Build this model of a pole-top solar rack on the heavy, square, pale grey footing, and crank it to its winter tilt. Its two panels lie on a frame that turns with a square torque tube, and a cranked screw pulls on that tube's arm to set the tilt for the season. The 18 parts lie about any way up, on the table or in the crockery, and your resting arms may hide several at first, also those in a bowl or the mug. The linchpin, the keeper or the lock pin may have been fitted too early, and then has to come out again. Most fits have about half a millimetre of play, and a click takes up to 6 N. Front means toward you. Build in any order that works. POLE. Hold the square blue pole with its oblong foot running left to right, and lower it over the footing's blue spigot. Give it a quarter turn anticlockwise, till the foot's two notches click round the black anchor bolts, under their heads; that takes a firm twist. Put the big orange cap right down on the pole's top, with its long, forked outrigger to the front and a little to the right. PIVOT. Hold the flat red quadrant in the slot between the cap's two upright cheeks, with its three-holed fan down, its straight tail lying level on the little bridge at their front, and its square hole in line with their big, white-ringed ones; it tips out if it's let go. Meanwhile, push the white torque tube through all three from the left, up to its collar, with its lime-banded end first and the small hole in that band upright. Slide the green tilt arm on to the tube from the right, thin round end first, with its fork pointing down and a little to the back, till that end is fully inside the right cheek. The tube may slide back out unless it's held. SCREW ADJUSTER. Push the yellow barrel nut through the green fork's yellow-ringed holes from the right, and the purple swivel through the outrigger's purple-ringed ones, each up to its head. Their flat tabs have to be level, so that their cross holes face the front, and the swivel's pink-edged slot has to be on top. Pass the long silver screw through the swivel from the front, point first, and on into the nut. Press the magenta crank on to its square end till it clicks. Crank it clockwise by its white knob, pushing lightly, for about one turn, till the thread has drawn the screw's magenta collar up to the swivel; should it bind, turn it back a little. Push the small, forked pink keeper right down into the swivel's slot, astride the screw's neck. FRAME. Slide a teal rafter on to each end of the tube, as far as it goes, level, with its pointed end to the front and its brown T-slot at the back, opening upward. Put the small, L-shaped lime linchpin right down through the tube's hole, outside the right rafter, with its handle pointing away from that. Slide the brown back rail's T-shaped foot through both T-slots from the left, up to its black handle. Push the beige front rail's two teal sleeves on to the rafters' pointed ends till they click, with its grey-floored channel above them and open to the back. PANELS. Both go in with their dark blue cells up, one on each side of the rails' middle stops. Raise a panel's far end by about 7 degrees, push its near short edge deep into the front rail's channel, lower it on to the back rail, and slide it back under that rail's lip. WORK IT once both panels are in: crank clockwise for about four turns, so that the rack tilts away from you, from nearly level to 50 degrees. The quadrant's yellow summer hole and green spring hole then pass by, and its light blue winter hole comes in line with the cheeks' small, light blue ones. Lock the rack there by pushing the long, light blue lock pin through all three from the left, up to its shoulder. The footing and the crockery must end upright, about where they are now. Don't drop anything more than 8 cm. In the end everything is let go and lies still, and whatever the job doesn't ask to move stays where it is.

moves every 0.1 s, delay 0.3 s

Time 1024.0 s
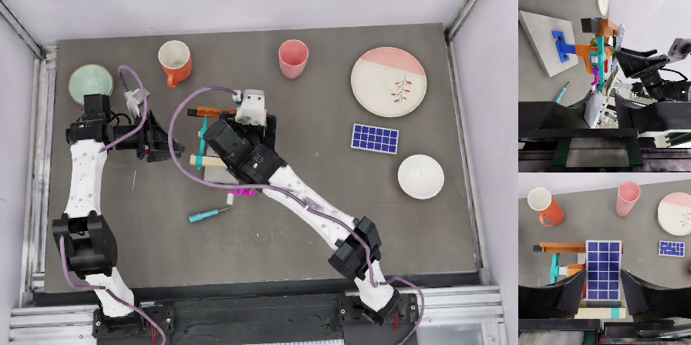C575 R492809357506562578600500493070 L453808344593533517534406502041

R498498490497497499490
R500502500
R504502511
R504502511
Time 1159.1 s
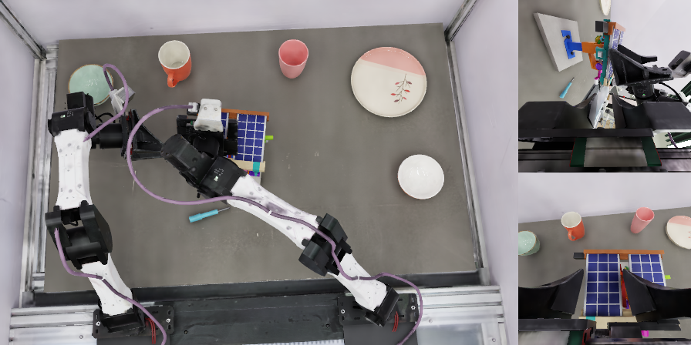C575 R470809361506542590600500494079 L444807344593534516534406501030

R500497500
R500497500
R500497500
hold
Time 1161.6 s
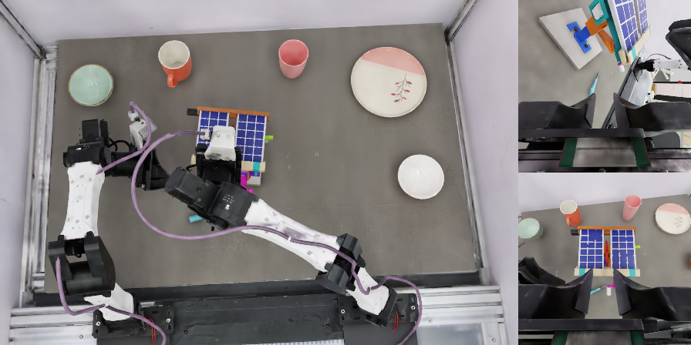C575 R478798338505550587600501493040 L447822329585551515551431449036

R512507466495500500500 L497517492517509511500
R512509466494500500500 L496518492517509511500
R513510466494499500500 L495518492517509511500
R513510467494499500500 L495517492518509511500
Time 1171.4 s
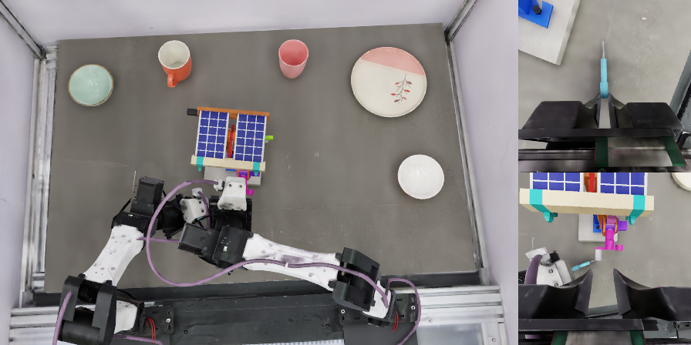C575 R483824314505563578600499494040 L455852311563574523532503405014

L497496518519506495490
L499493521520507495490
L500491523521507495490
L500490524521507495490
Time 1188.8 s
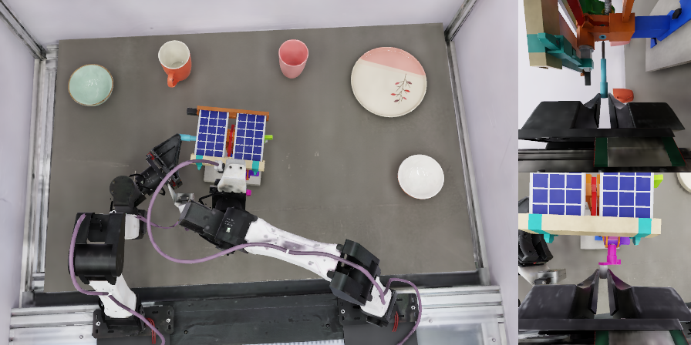C575 R483824323504565576600500494014 L449826357575499566499600502015

R505499502
R503499502
R501500502
R501500502
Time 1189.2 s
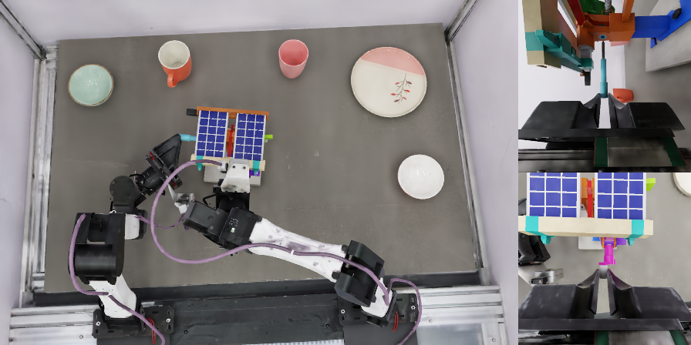C575 R485823323504564576600499495014 L449826357575499566499600502015

R501500502
R501500502
R501500502
R501499502
R501500502
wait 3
R504498502
R507496502501499500490
R511496502
R515496502
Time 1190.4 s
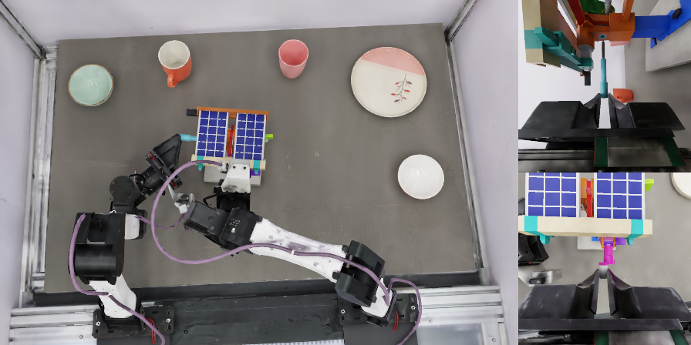C575 R485823323505564577600498495014 L449826357575499566499600502015

R515498502
R514500502500501500490
R511504502
R509506503
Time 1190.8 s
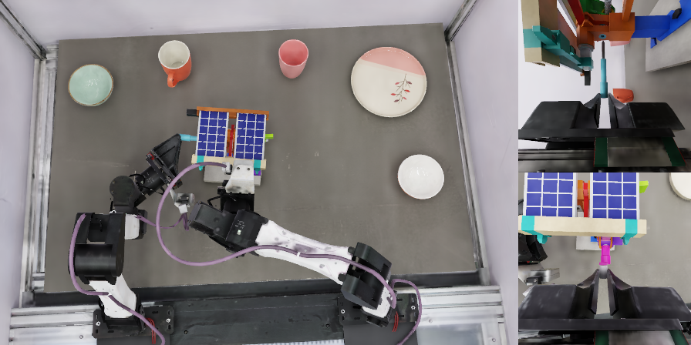C575 R489822322504563578600499496014 L449826357575499566499600502015

R507506503
R506507503
R506509502
R507511502
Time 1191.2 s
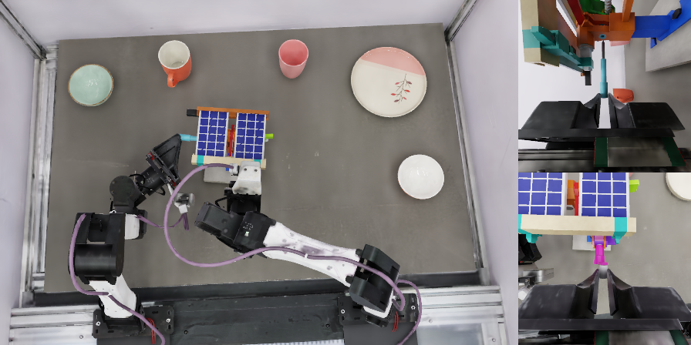C575 R491822322503562578600500496014 L449826357575499566499600502015

R508513502498501498490
R505511502
R502508502
R500506503
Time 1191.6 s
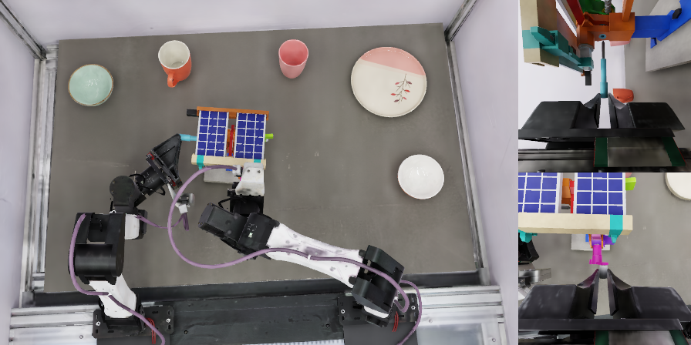C575 R493824322504562579600499496014 L449826357575499566499600502015

R500506502
R500506502
R500506502
R500505502
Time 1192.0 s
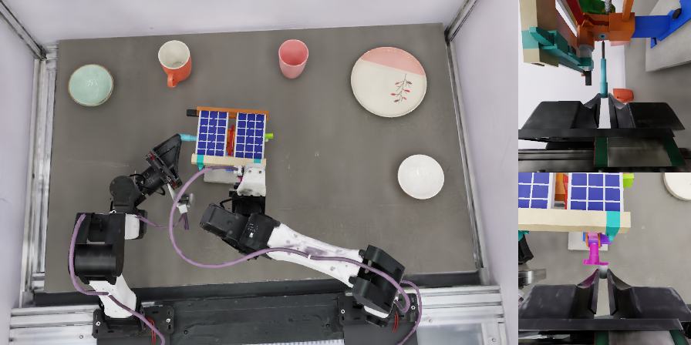C575 R494824322504562578600498496014 L449826357575499566499600502015

R499505502
R499505502
R499505502
R499504502
R498503501
R498502501
R498502502
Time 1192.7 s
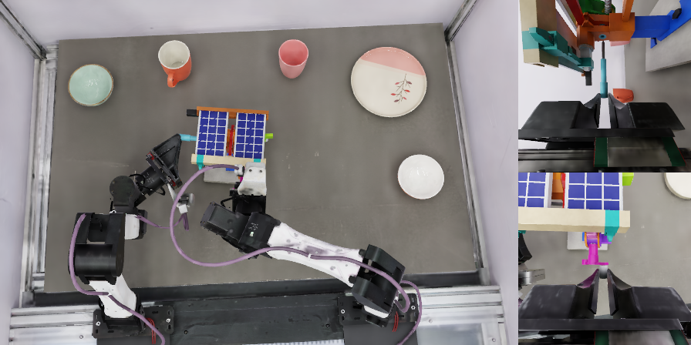C575 R494825322505563577600498496014 L449826357575499566499600502015

R498502501
R497501501
R497500501
R497500501
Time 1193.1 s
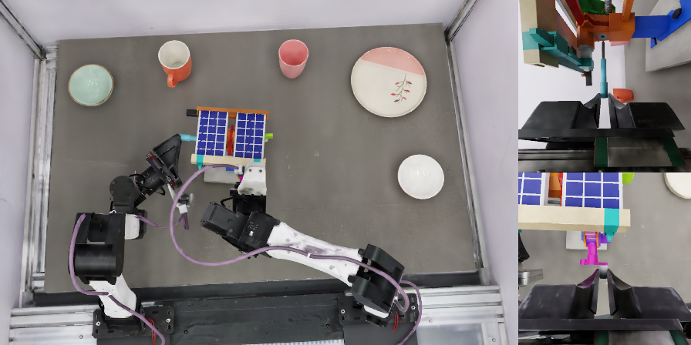C575 R494826322505563577600497496014 L449826357575499566499600502015

R497500501
R497500501
R497500501
R497504502501500502490
R496508503502500504490
R496514503502500503490
R495516503502500504490
R490514502502500503490
R487514501
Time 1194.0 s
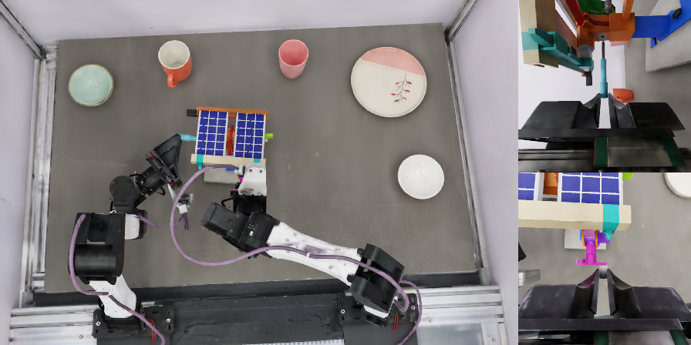C575 R495828322505564577600497496014 L449826357575499566499600502015

R483512501501500501490
R481511501
R480506501
R480503500501501501490
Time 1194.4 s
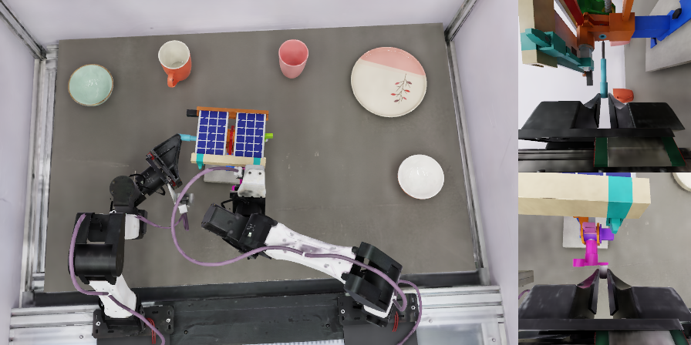C575 R493833322504564577600497497014 L449826357575499566499600502015

R480499501
R478497501501500502490
R479493501
R479490501501500503490
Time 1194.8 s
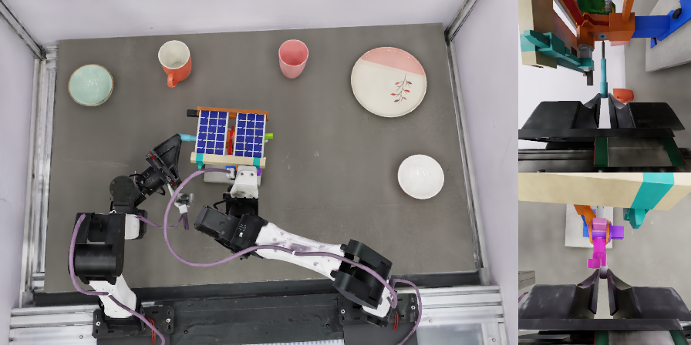C575 R490835323505564577600495497014 L449826357575499566499600502015

R478485502501500504490
R478482502502500505490
R480476502502500506490
R480471502503500507490
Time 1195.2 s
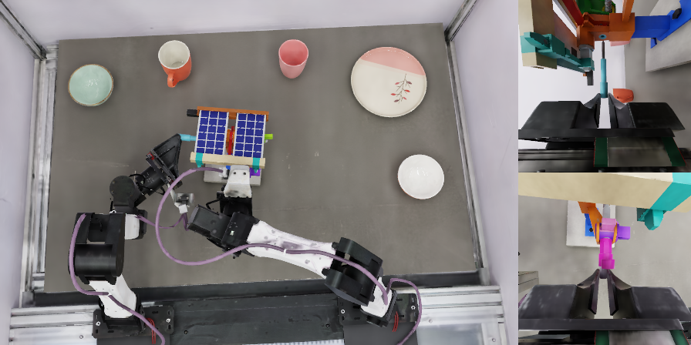C575 R487835322508565576600491497014 L449826357575499566499600502015

R482466503504500509490
R487463504504501509490
R494462503505501508490
R500460503505501507490
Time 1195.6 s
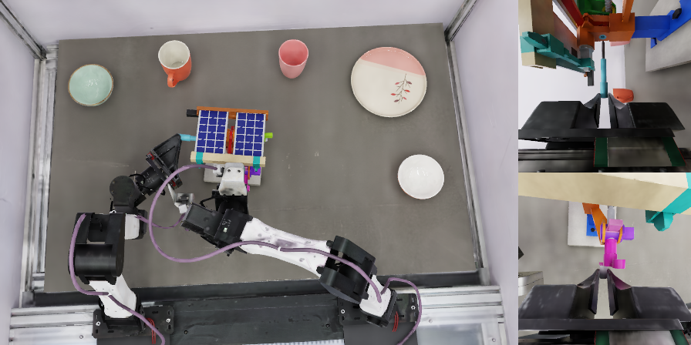C575 R485834323509566575599490497014 L449826357575499566499600502015

R507461503506501506490
R512459503506501506490
R516459502506501506490
R521461502506501506490
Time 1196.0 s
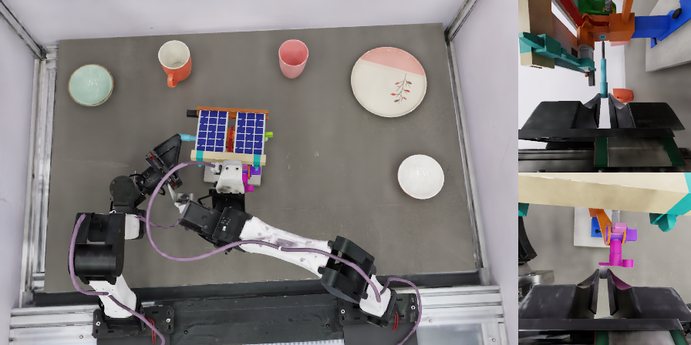C575 R483831323507567574600493497014 L449826357575499566499600502015

R526464502507501504490
R529467501507501501490
R531469502507501499490
R533472502507501497490
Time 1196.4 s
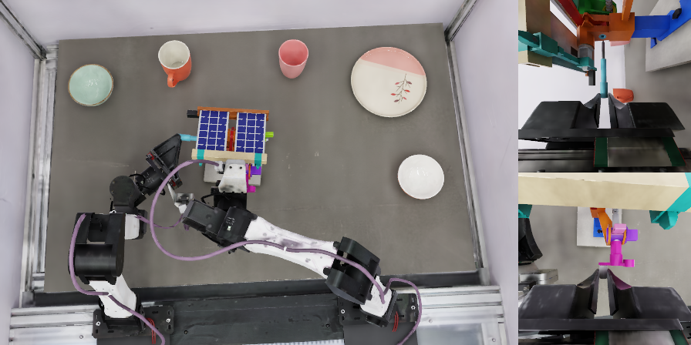C575 R483830323503568574600499497014 L449826357575499566499600502015

R533472502507501495490
R534474501506502493490
R536477501506502491490
R537479500505502490490
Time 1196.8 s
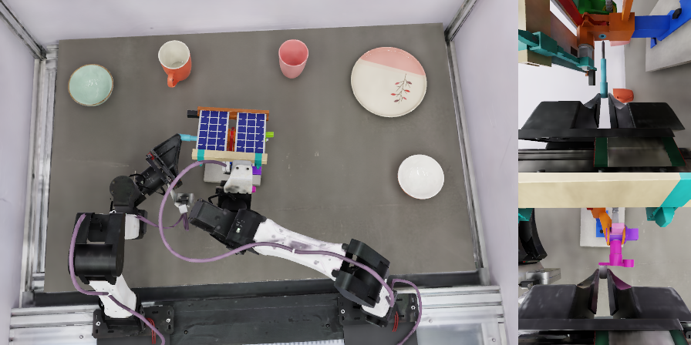C575 R483830323496567574600508497014 L449826357575499566499600502015

R539481500505502489490
R539482500505502488490
R539482500504502488490
R538481500504502487490
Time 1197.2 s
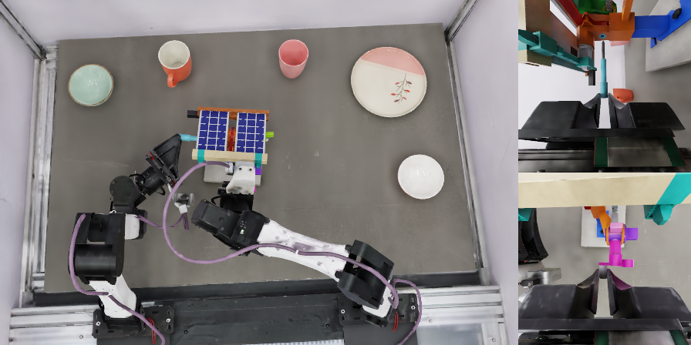C575 R483831323495566575599510498014 L449826357575499566499600502015

R538481500504502487490
R538481500504502487490
R538481500504502487490
R538480500504502487490
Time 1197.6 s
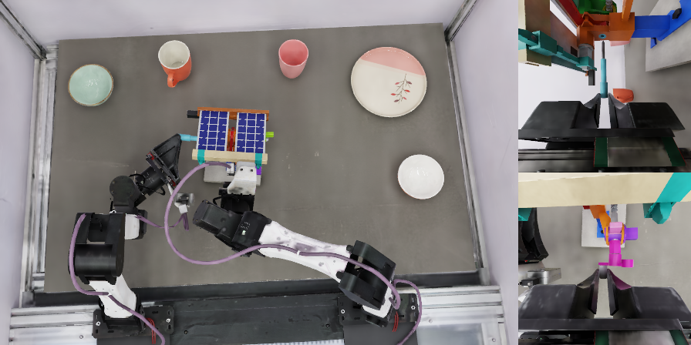C575 R484831323495566575599510498014 L449826357575499566499600502015

R538480500504502487490
R538480500504502487490
R538480500504503487490
R538480500504503487490
R538480500504503487490
R538480500504503487490
R538480500504503487490
R500500500500500500490
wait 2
R503498500
R503497499
R503497499
R502497499
R501499500
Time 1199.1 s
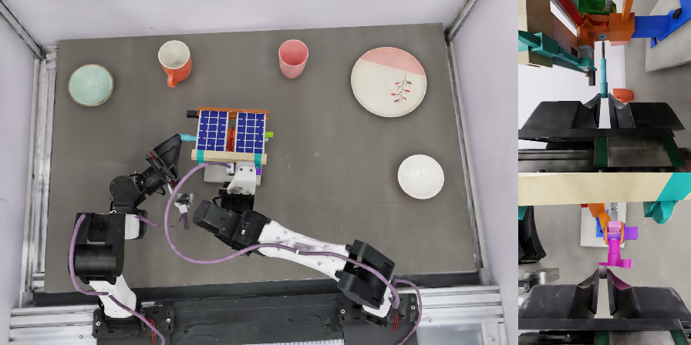C575 R484832323495567575599510498014 L449826357575499566499600502015

R500500500
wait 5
R501500499500500498490
R501500498501500496490
R501501498501500495490
R501500499502500494490
R499497499503500495490
R496494499503499496490
R494493499503499496490
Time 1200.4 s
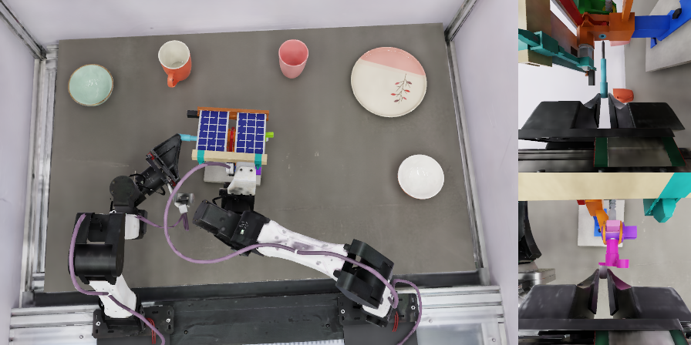C575 R485834323499567574600505497014 L449826357575499566499600502015

R494493499503499496490
R493493499504499496490
R492493499504499497490
R494495500504499499490
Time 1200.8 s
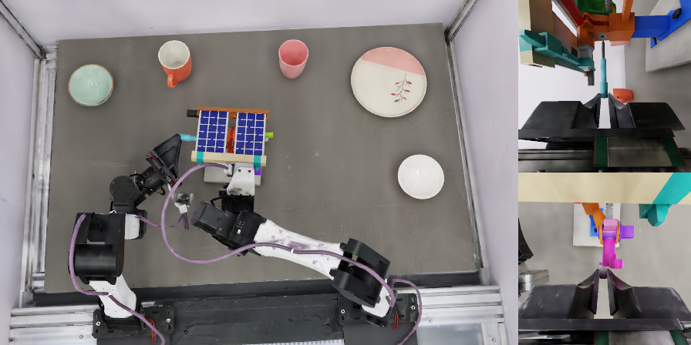C575 R486834323502566575600501497014 L449826357575499566499600502015

R496496502503499500490
R497497502503499501490
R499498501
R502499501
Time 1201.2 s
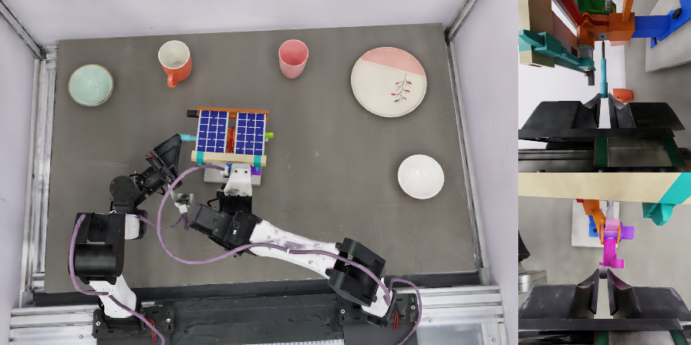C575 R486834323504565576600498497014 L449826357575499566499600502015

R505500501
R504499501
R502498501
R501497501
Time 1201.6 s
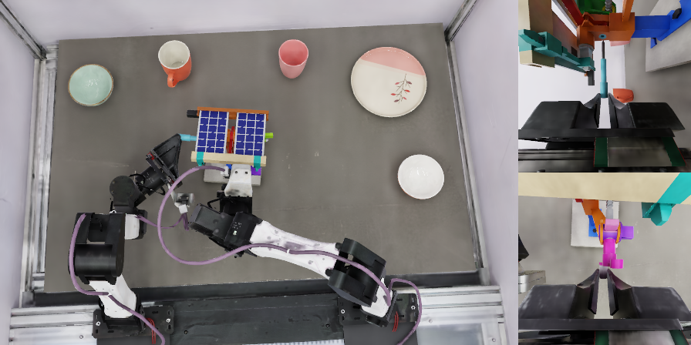C575 R487835323504565576600498497014 L449826357575499566499600502015

R501497501
R500497501
R500498501
R500497501
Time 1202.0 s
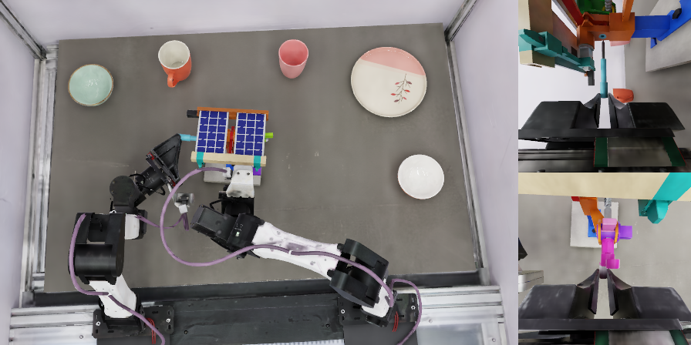C575 R487835323503564577600499497014 L449826357575499566499600502015

R500498501
R500498501
R500498501
R500498501
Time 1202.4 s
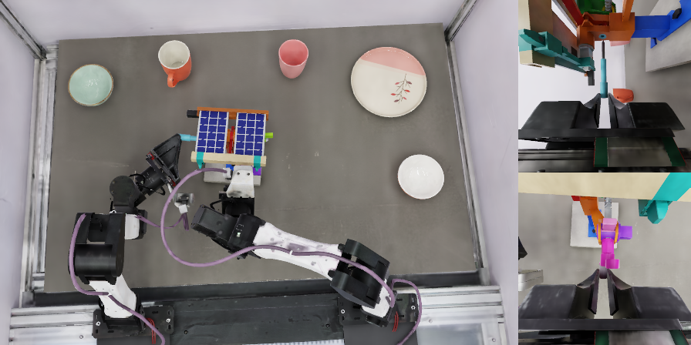C575 R487835323503564577600498498014 L449826357575499566499600502015

R500498501
R500498501
R497497500500501500490
R493496499499500499490
R491495500
R488493500
R486493501
R484491501
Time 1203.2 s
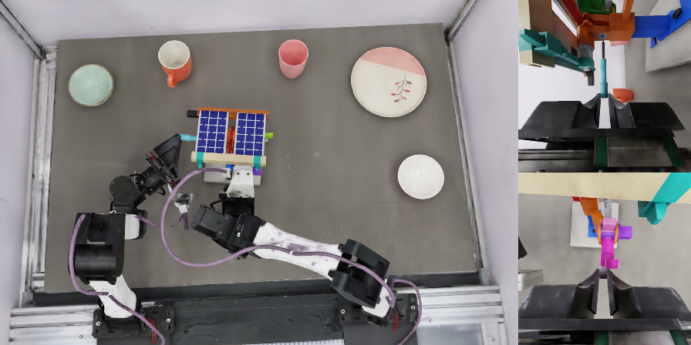C575 R487834323503564577600498498014 L449826357575499566499600502015

R483488501
R482485502
R482482502502500504490
R481478502502501505490
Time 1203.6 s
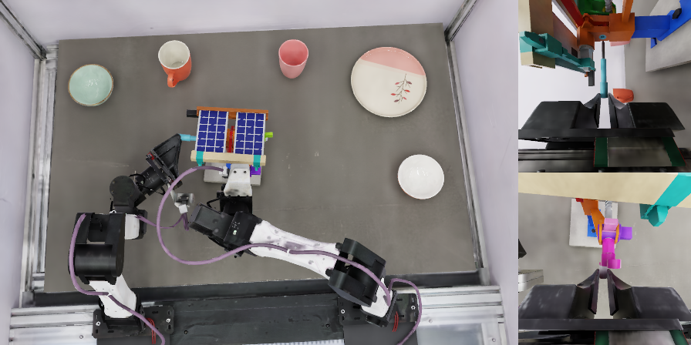C575 R487834323505565576600493499014 L449826357575499566499600502015

R483474503503501506490
R485471505503501506490
R489469506505501507490
R490465506505502508490
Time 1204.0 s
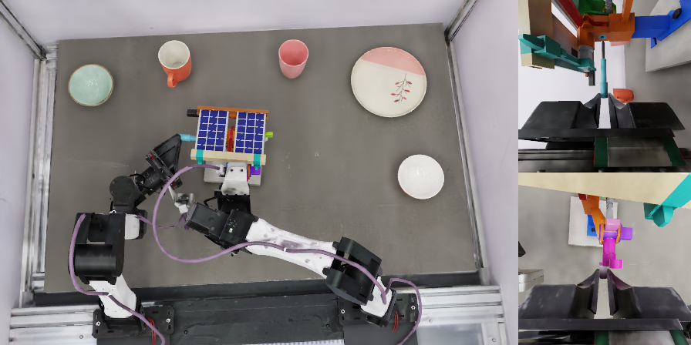C575 R486833323507567574600491499014 L449826357575499566499600502015

R490466506506502508490
R490466506506502508490
R489466506507502508490
R489466506507502508490
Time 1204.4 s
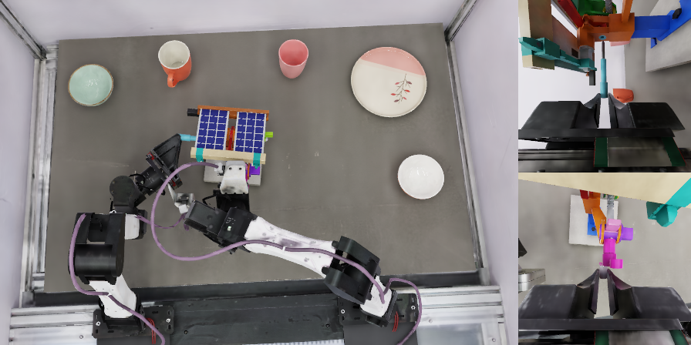C575 R486832322507568573600491500014 L449826357575499566499600502015

R489466506508502508490
R489467506508502508490
R490468506508502508490
R490470506508502507490
R491474506507501506490
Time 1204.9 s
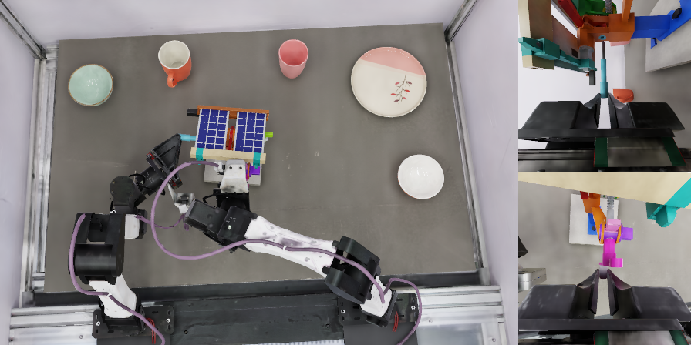C575 R486832322507569572600491500015 L449826357575499566499600502015

R495480504506501504490
R506492502503501499490
R504513502
R494520501
